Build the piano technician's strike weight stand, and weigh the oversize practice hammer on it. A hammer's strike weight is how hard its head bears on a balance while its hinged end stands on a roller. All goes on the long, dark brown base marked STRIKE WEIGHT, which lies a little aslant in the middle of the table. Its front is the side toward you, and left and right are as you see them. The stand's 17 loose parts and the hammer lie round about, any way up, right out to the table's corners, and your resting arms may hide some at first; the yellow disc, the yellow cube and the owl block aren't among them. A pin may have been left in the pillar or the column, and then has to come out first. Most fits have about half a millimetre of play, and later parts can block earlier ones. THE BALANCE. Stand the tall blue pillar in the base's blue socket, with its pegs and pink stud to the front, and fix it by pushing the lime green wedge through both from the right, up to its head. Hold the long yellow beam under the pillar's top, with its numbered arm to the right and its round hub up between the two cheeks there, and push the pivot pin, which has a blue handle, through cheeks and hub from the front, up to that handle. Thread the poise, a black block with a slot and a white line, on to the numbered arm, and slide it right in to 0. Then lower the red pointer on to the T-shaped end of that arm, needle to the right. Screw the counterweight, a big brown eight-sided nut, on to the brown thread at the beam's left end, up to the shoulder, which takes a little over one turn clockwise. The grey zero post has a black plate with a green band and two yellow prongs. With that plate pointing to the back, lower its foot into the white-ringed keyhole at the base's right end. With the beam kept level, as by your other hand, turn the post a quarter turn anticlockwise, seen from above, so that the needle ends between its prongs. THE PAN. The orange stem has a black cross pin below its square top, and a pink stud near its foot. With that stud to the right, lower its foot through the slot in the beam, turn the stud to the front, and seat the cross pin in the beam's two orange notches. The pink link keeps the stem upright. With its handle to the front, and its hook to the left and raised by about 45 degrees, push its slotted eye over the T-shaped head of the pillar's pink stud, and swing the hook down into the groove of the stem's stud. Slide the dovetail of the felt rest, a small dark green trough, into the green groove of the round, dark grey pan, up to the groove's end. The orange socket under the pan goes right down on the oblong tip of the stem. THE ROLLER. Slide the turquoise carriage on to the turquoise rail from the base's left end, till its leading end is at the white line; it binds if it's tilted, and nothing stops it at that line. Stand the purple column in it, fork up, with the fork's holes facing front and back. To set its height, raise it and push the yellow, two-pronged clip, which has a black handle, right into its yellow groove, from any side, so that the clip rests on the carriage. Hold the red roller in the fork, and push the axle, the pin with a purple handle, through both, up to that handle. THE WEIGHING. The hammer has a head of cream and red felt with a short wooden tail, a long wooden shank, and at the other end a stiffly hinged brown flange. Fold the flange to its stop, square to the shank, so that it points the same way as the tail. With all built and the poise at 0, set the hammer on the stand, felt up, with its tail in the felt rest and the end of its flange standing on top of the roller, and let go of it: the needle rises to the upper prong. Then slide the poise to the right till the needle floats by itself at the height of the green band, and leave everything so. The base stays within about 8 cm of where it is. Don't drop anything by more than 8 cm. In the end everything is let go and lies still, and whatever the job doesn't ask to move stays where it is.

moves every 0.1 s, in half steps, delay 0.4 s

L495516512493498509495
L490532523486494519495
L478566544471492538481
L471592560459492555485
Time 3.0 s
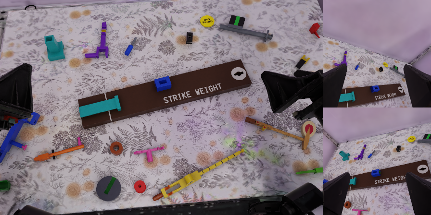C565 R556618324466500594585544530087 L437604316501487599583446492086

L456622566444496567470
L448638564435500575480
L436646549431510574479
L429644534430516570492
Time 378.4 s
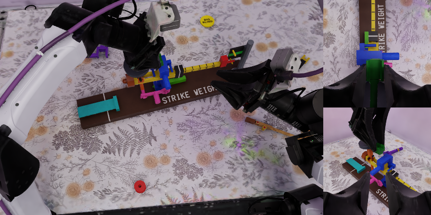C565 R529638335414481548548502588026 L497652353574563523528502404025

L531520509499506490490
L532518507501508490490
L534518507501508490490
L534518505501508490490
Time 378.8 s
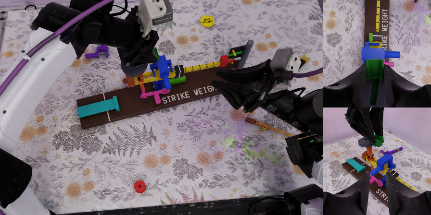C565 R529638335414481548548502588026 L495648353575560527532503405025

L534518505501508490490
L534518505501508490490
L534518507501508490490
L534514507501508490490
L531508509503508490490
L525504510503506492490
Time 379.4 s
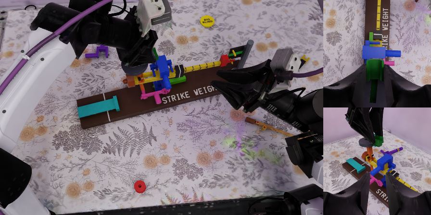C565 R529638335414481548548502588026 L495649354575560527532502405025

L519506508503504494490
L516510505
L510512505
L502512502
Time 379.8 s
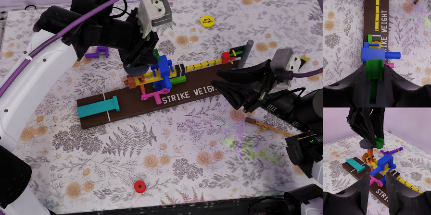C565 R529638335414481548548502588026 L496649354577558526531502405025

L498508502
L496502500
hold
hold
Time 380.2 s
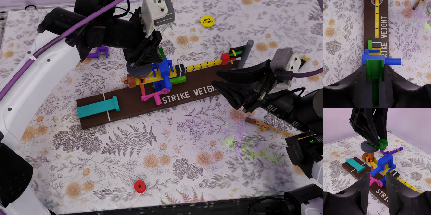C565 R529638335414481548548502588026 L499650355579555526529502404025

hold
hold
hold
hold
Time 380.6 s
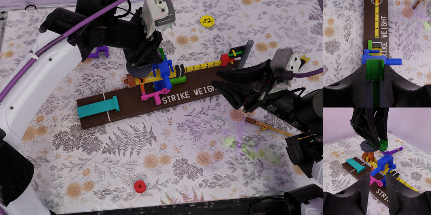C565 R529638335414481548548502588026 L499650355579556525529502404025

hold
hold
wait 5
L506498501
L512496501
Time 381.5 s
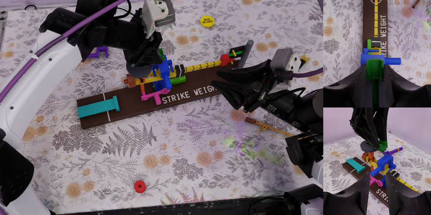C565 R529638335414481548548502588026 L499651354579556525529501404025

L512498501
L518496504
L520496506
L515496507
L513494509
L509488511
L509486511
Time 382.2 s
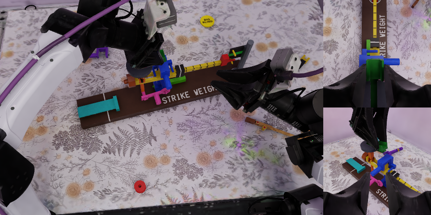C565 R529638335414481548548502588026 L500651354579557524529501404025

L509486511
L509486509
L507488509
L505492506
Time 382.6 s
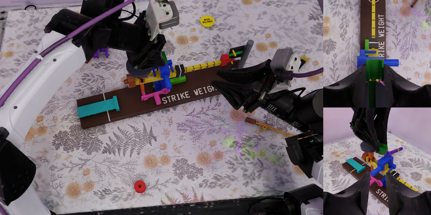C565 R529638335414481548548502588026 L500652354578557524529500404025

L503494506
L502498504
hold
hold
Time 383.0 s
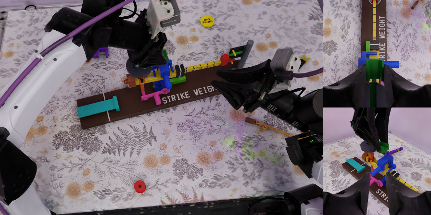C565 R529638335414481548548502588026 L501651354578557525530501404025

hold
hold
hold
hold
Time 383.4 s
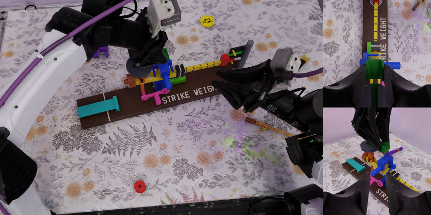C565 R529638335414481548548502588026 L501650355579556525530501405025

L498504498497502506490
L494506497497502510490
L492508495495502514490
L487514491492500517490
L485518489492502519490
L485520487492502519490
L485518489493502515490
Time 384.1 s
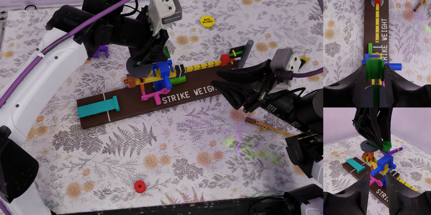C565 R529638335414481548548502588026 L502650356578557526530502405025

L487516487495502512490
L489512489495502508490
L491508491497502506490
L493508491497504506490
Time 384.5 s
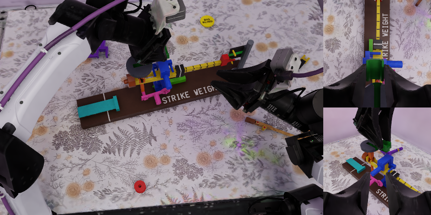C565 R529638335414481548548502588026 L501650356574562525530502405025

L495506494
L496502496
hold
hold
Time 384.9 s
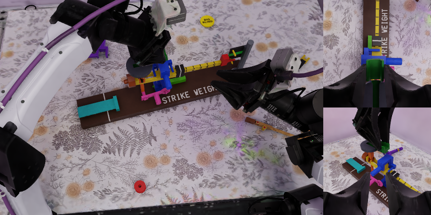C565 R529638335414481548548502588026 L500652355573564524531501405025

hold
hold
hold
L498498504500498498490
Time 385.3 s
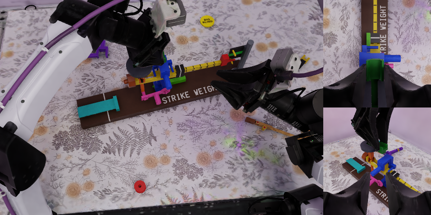C565 R529638335414481548548502588026 L499652354572566523529501404025

L494496503502496500490
L492498503
L488498503
L488498503
L488498501
L490500499
L490504499
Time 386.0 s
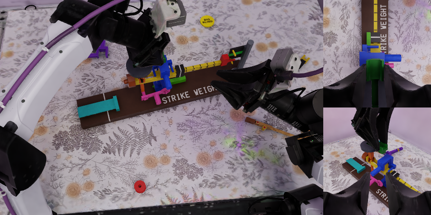C565 R529638335414481548548502588026 L499652354571566523529502404025

L490508499
L490510499
L490512499
L490510499
L490508501
L490504501
L490500501
L490500501
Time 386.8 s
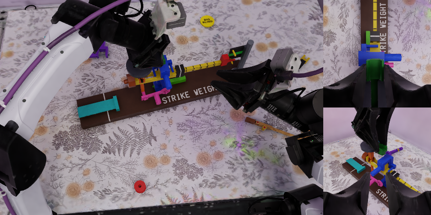C565 R529638335414481548548502588026 L499654354571567522529501404025

L488500499
L488498499
L486494499
L484490499504498496490
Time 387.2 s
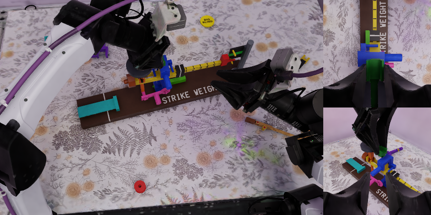C565 R529638335414481548548502588026 L499656354571567522529501404025

L482488498504498496490
L482484496504498496490
L480482494
L481478492
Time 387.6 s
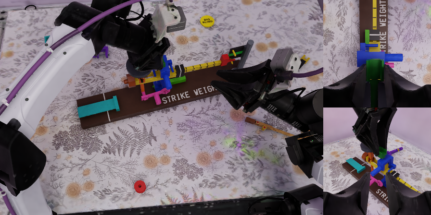C565 R529638335414481548548502588026 L499657354571567522529500404025

L483478490
L483478490
L483478490
L483478490
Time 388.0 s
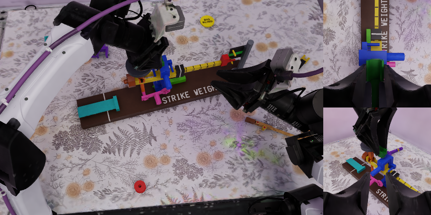C565 R529638335414481548548502588026 L498657355571567522529501404025

L483478490
L483478490
L485482491
L491488491
L490490495
L490492497
L490492497
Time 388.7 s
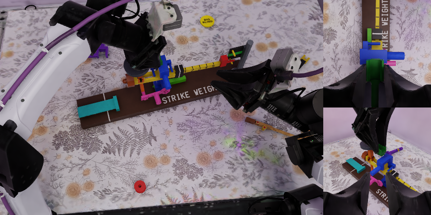C565 R529638335414481548548502588026 L497656354571566523529501404025

L490492497
L490496497
L490498497
L500510500
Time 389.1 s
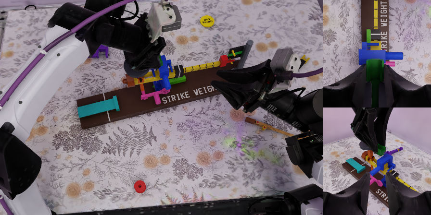C565 R529638335414481548548502588026 L497655354572565523528502404025

L505518506
L506518505
L510518505
L516518505
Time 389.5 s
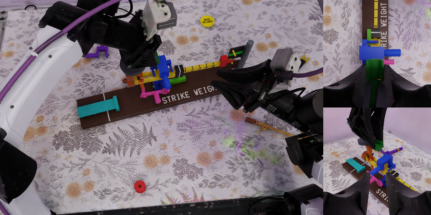C565 R529638335414481548548502588026 L496652353573564524529503404025

L518518506
L520518506
L521518508
L525516508
L527516510
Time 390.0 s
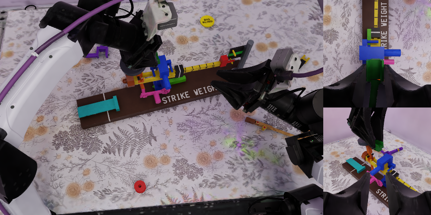C565 R529638335414481548548502588026 L496652353572565524530503405025

L531514511
L533514513
L535512515
L537510513
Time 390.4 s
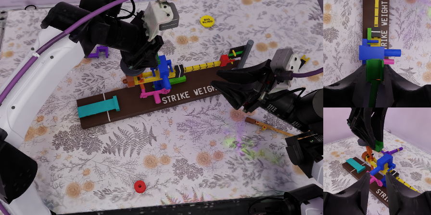C565 R529638335414481548548502588026 L496652353571566525531503405025

L539506511498506496490
L539504509499506494490
L538504507499506494490
L536504507501506494490
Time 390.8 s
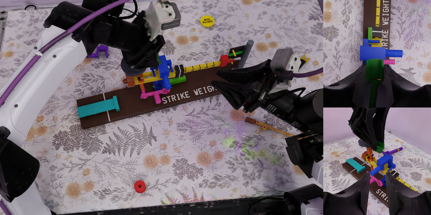C565 R529638335414481548548502588026 L496653354570567526532503405025

L536502507501506494490
L536502507501508494490
L536502507501508494490
L532502505501506494490
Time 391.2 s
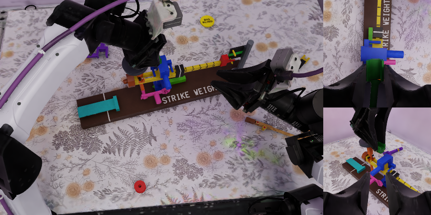C565 R529638335414481548548502588026 L496654354569567526533502406025

L522500502501504494490
L514494503503504494490
L508492505503502494490
L506494505
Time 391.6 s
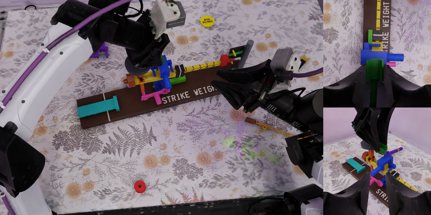C565 R529638335414481548548502588026 L499654355570567525532502405025

L504496502
hold
hold
hold
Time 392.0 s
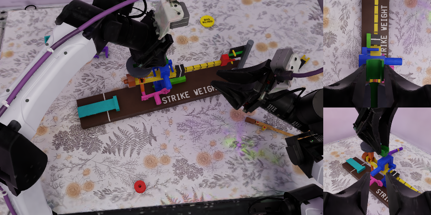C565 R529638335414481548548502588026 L501654355571566524531501405025

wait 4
L496496502
L492492503500498500490
L492490501
L490492497500496500490
L488496495
L484498495
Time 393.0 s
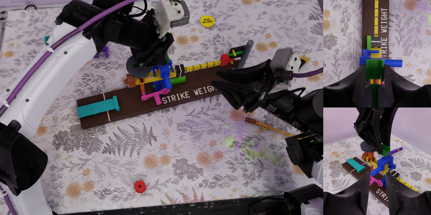C565 R529638335414481548548502588026 L501653355572565524530502405025

L482498494
L481498492
L481498492
L483498490
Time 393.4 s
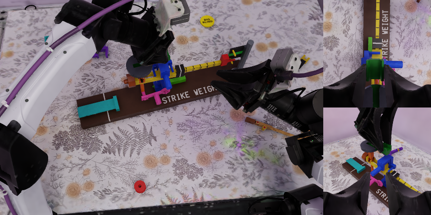C565 R529638335414481548548502588026 L502652356573564525531502405025

L485498489
L487498489
L487498487
L487498487
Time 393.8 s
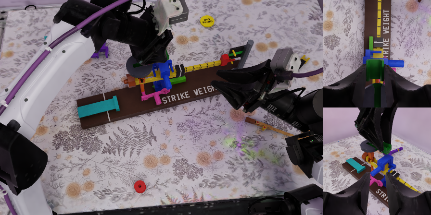C565 R529638335414481548548502588026 L501652356572564525531502405025

L489496489
L495492494
L496494496
hold
L500506498
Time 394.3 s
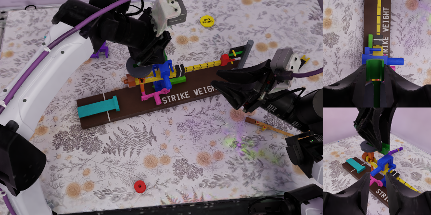C565 R529638335414481548548502588026 L500653356572565525532501405025

L500506498
L500506498
L500506498
L500504500
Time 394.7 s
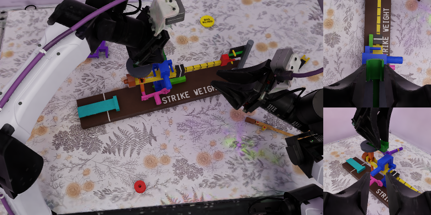C565 R529638335414481548548502588026 L499651355572564526532502405025

hold
hold
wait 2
L498500500
L496500500
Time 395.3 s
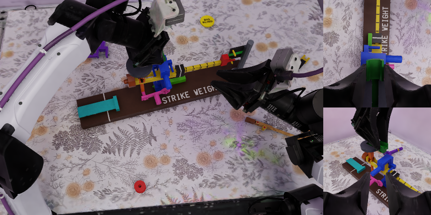C565 R529638335414481548548502588026 L499652355572565525532502405025

L494500499
L492502499
L492500497
L494500497
L496496498
L496496496
L496496496
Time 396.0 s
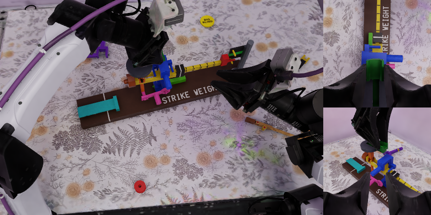C565 R529638335414481548548502588026 L498652355572565525532502405025

L498496498
L498494500
L498496502
hold
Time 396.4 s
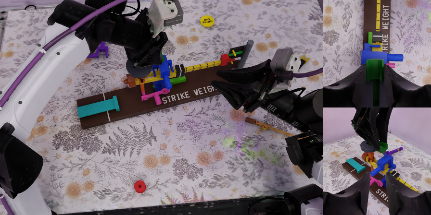C565 R529638335414481548548502588026 L498653355572565525532501405025

hold
hold
hold
hold
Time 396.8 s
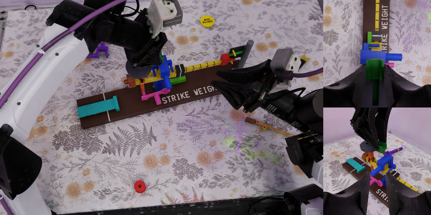C565 R529638335414481548548502588026 L498652354572565525532501405025

hold
L498500500
L496498500502502498490
L494498497
L494500497
L496500500
L496500500502502498490
L496502500
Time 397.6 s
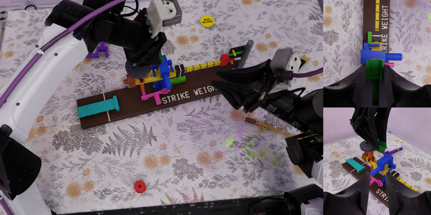C565 R529638335414481548548502588026 L498652354572564525532502405025

L496502500
hold
L498502500
L498502500
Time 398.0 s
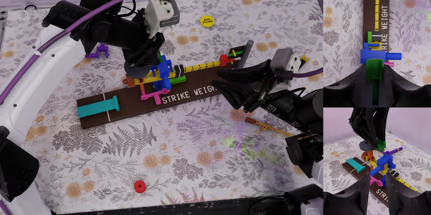C565 R529638335414481548548502588026 L497652354573563525531502405025

L498502500
L498502500
L498502500
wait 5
L502506498
L504510498500502504490
L506512499
L506512499
L506514497497502506490
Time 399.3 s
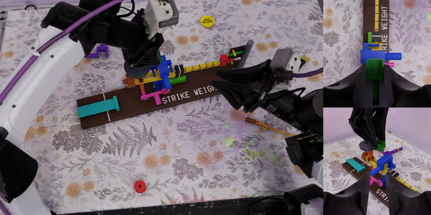C565 R529638335414481548548502588026 L497651354574563525530502405025

L508516497497502506490
L506518499497502506490
L506520499497502506490
L506522499495500506490
